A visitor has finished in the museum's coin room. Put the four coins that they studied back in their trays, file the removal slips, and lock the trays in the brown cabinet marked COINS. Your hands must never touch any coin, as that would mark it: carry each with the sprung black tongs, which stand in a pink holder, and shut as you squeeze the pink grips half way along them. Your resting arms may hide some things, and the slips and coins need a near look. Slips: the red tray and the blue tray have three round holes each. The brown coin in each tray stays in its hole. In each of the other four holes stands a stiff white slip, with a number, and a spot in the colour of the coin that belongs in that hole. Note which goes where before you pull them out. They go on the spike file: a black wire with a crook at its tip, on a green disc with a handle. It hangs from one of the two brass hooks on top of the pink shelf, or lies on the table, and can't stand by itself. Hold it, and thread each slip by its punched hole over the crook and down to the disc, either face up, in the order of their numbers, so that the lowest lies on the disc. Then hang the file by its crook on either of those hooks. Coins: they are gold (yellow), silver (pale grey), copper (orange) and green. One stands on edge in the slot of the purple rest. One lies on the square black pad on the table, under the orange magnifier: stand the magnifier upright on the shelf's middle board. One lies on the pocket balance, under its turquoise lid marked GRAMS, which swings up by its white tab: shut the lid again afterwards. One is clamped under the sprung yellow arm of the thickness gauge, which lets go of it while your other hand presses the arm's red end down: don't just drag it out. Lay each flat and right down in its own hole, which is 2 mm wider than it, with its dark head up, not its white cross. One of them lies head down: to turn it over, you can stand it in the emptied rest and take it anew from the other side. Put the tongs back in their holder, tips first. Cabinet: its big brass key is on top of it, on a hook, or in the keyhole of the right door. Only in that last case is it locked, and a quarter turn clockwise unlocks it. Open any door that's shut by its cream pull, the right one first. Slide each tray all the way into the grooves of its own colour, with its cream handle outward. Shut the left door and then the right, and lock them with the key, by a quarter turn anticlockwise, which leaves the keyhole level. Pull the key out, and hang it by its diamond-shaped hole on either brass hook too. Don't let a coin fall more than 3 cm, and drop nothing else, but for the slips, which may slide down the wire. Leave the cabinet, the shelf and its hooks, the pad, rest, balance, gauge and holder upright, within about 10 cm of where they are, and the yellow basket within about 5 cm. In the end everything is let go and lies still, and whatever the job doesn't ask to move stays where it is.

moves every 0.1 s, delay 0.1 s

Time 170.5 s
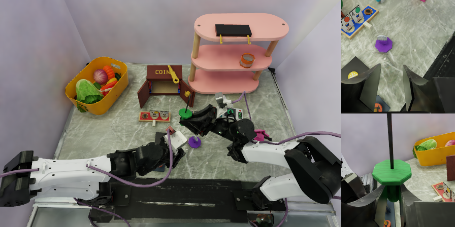C557 R510648343409470529520530593017 L513672324575534556560499420035

R500503499
hold
hold
hold
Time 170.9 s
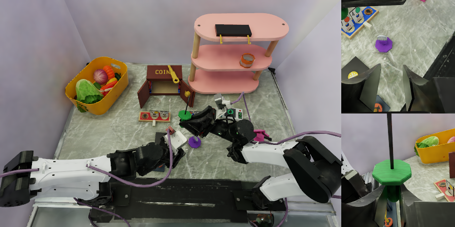C557 R510649342409471529520531593017 L513672324575534556560499420035

hold
L487497504498504504500
L473493509497509507500
L463490511496513510500
L464489518496516512500
L474493518495522513500
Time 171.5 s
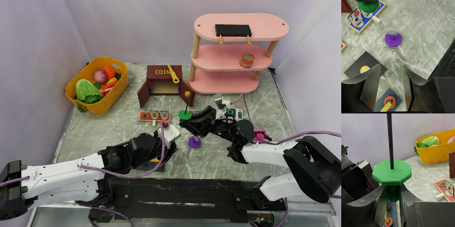C557 R510649342409471529520531593017 L502670331574540554559501419035

L483500516495523514500
L487507517494525514500
L491506517494526512500
L492502521495526510500
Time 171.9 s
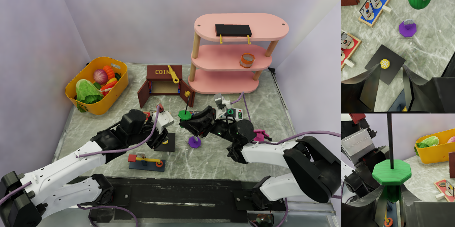C557 R510649342409471529520531593017 L496673342573554541547504412035

L492501527496524509500
L493502527496524509500
L494503529496524509500
L496500516497519505500
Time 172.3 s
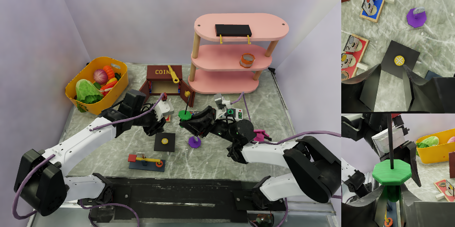C557 R510649342409471529520531593017 L493676354571565527531504405035

L497501516496518505500
L497502518496517505500
L497503531495517506500
L496505524495513504500
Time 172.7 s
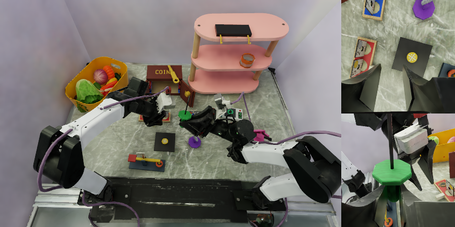C557 R510649342409471529520531593017 L492679364569571516518505402035

L498508519494513504500
L502507517495513503500
L506504524495512503500
L504506522495510502500
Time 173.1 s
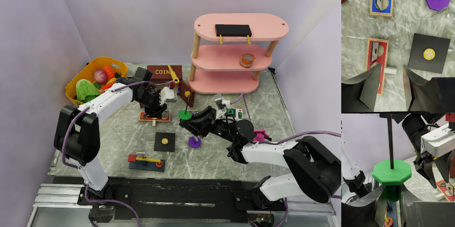C557 R510649342409471529520531593017 L493684374565576508508504400035

L502507513494508501500
L500506507495506501500
L501504505495505500500
L501502504496504499500
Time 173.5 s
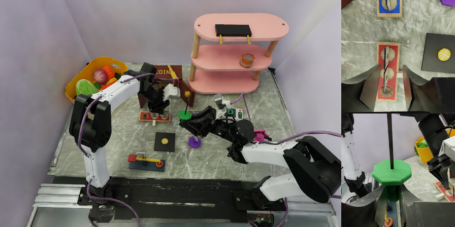C557 R510649342409471529520531593017 L494688380562578503502502400035

L500501503496503499500
L500500502496502499500
L500499503496502499500
L500499503496502499500
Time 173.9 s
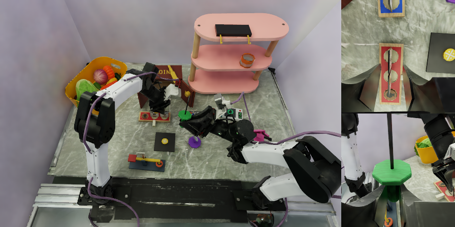C557 R510649342409471529520531593017 L495690382561579501500502400035

L499500503496502499500
L498499500496502499500
L498497498496501499500
L498494497497501499500
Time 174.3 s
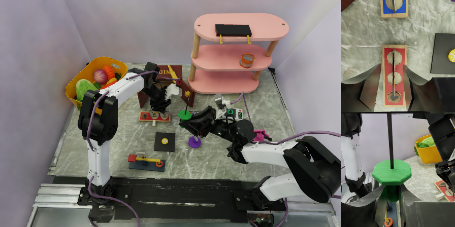C557 R510649342409471529520531593017 L496692383561579500498501400035

L498493497497500498500
L498493497497500498500
L498493497497500498500
L498494497497500498500
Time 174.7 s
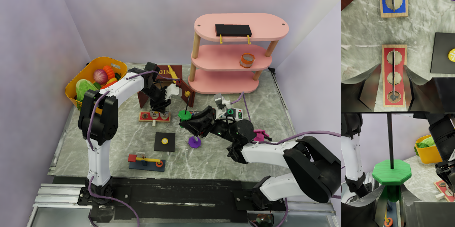C557 R510649342409471529520531593017 L495692383561580500498501400035

L499496497497500498500
L501498496497501498500
L502499496
L503500498
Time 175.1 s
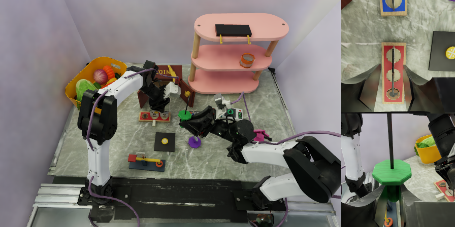C557 R510649342409471529520531593018 L494690383561579498498499400035

L502501499
hold
hold
hold
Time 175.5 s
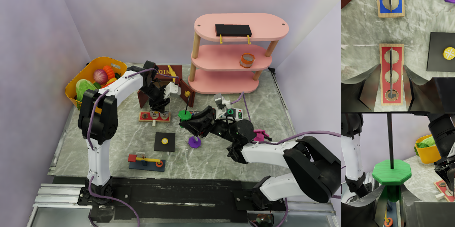C557 R510649342409471529520531593018 L495690382562578497498497400035

hold
L502510501501500501491
L503520502501499501491
L503523502501499501490
L501524501
L501520499499499502494
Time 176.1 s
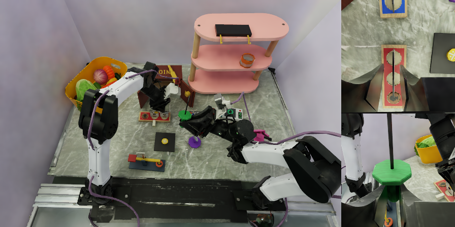C557 R510649342409471529520531593018 L495694383562578497498498400023

L501516499
L500512498500499502495
L500511498
L500510496
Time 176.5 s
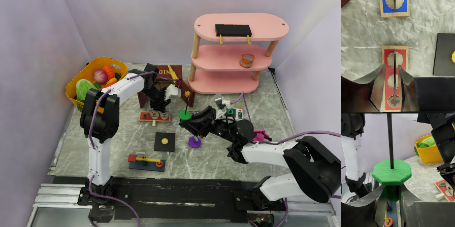C557 R510649342409471529520531593018 L496695384563578498498499400018

L499510496
L499510495
L499510495
L499508496499499502483
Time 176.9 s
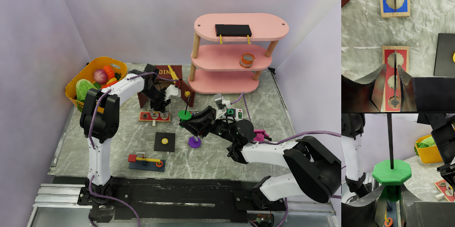C557 R510649342409471529520531593018 L495697383562578497498498400017

L500504499500499502483
L499501501500499501491
hold
hold
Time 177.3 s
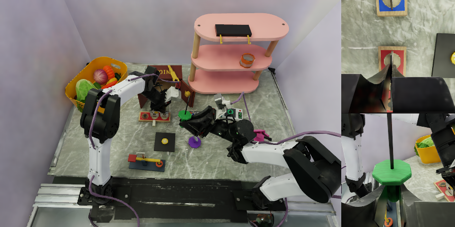C557 R510649342409471529520531593018 L496697383562578497498498400002

hold
L499497501
L499493501
L499488501
L499483501
L499474501
L499466501
L496450492500500498499
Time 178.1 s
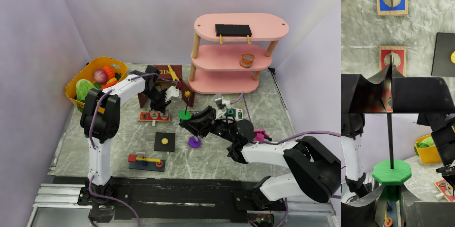C557 R510649342409471529520531593018 L495695383561580498499498400002

L493438481500501496499
L488440467499502493499
L485441460501502490499
L486448454501503487499
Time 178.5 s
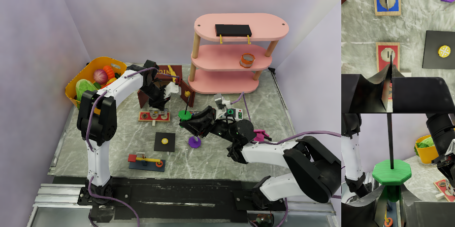C557 R510649342409471529520531593018 L493683379561579498498499400002

L484455443499505483499
L487456439498506480499
L494449436498508476499
L501440436498509473499
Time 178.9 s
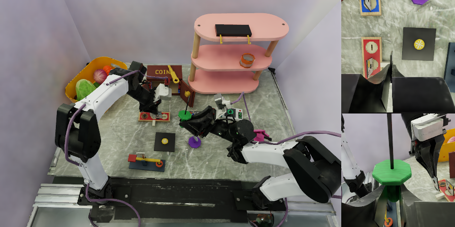C557 R510649342409471529520531593018 L487674363570571497497498400002

L509433438499510470499
L513433437497510468499
L516433438496510467499
L519432440495510467499
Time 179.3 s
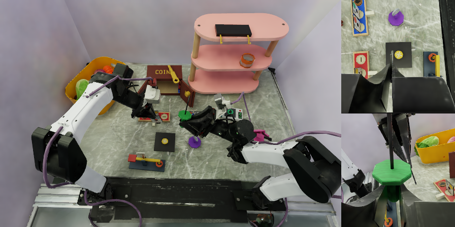C557 R510649342409471529520531593018 L488657348584553492490501401002

L522430445495510466499
L525430449494510466499
L532430459494510466499
L540428470495510466499
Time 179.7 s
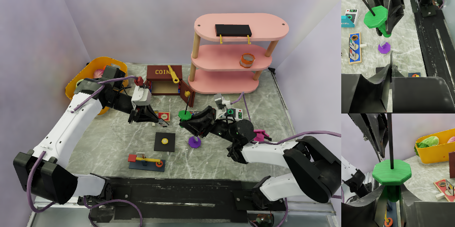C557 R510649342409471529520531593018 L494640335595529486485502401002

L547430489497510469499
L549431505498510472499
L540443514499508478499
L530455514500507484499
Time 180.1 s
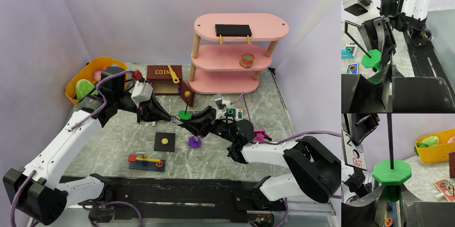C557 R510649342409471529520531593018 L505628334598508481481502402002

L520466512500506488499
L509475509501504492499
L503482505502503495499
L501487504503503497499
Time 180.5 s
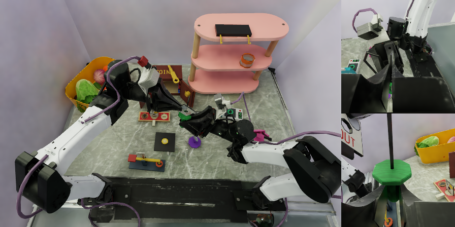C557 R510649342409471529520531593018 L510622338598499478478502402002

L501491506502502498499
L500492505
L499490503
L498488500504501499499
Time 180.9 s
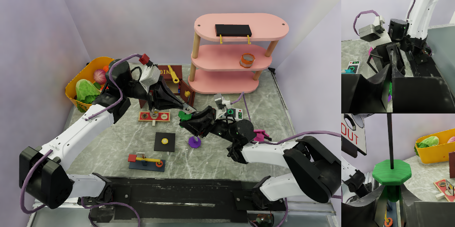C557 R510649342409471529520531593018 L511622339597498477477501403002

L497488500504501499499
L497489500504501499499
L497489500503501499499
L498491500503501499499
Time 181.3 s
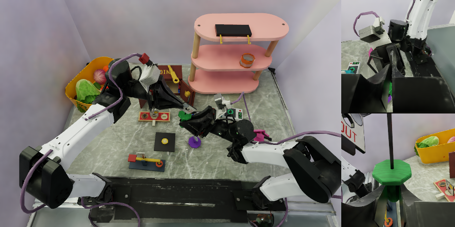C557 R510649342409471529520531593018 L511620339597497476476503403002

L499495500
L499498501
hold
hold
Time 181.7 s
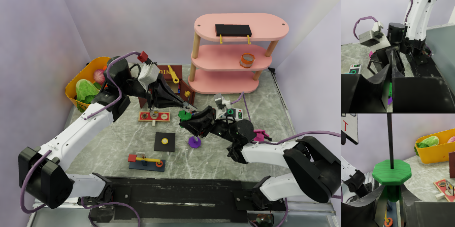C557 R510649342409471529520531593018 L511619338597497475475505403002

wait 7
L500499502
L501498505
L501497507500499500499
L501496507
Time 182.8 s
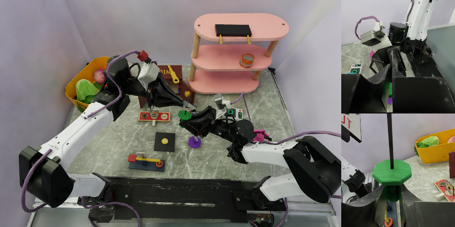C557 R510649342409471529520531593018 L511618340597497475475505403002

L501496506
L501496506
L501496507
L501497507
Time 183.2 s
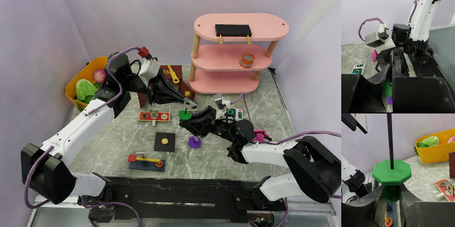C557 R510649342409471529520531593018 L512617342597497476476505403002

L502497506
L502497505
L501496504
L501496504499500500499
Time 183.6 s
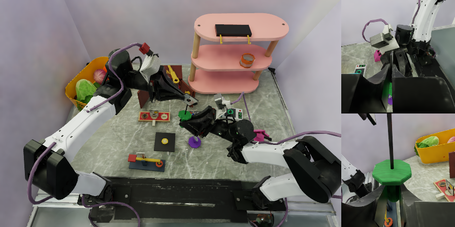C557 R510649342409471529520531593018 L512616344597497476477505403002

L500498502
hold
hold
hold
